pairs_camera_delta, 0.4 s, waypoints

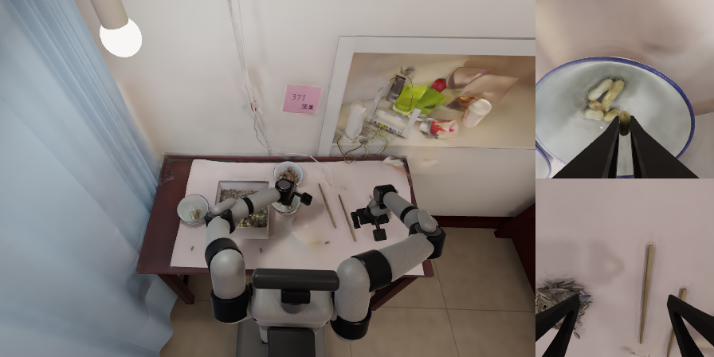R 406 189 1328, 2 55 84, -98 16 -8, 89. L 75 106 1416, -3 53 85, -34 79 -50, 11. Camera 1300, -1 -55 -83

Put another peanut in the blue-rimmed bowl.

R: position x=+0 y=+0 z=+0 | L: position x=-5 y=-52 z=-79 rotation rx=-0.2 ry=-0.9 rz=+0.3 grip=-2
